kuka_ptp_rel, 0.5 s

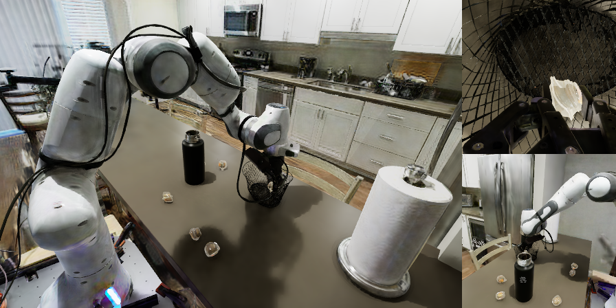R joints -10 26 2 -111 -3 142 14, 639 -96 37, 9 -3 -100, 34 94 0, 35. Camera -15 -498 594, 62 62 -48, 72 -70 4

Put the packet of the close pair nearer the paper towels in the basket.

PTP_REL {A1 1.06, A2 0.04, A3 -1.09, A4 -0.11, A5 0.78, A6 0.23, A7 -0.50}
GRIP(35.1)
